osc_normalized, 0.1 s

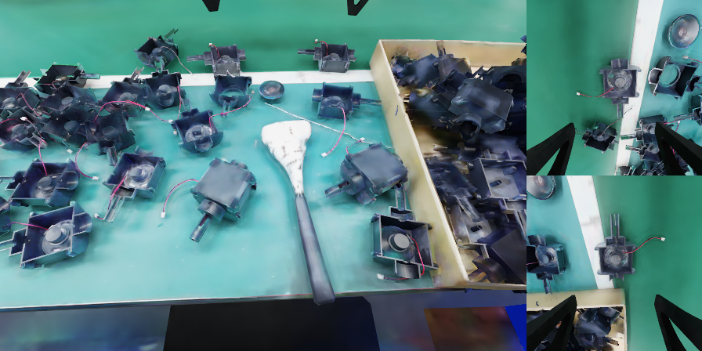R 675 -124 133, 1 1 -100, 99 -11 1, 79. L 677 110 138, 2 -2 -100, -99 -13 -2, 80. Base. Camera 219 27 316, 51 -1 -86, 0 -100 0

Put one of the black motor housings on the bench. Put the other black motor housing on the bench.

[-0.013, -0.024, -0.106, -0.055, 0.029, 0.016, -0.58, -0.016, 0.046, -0.123, 0.065, 0.034, 0.021, -0.60, 0.000, 0.000, 0.000]
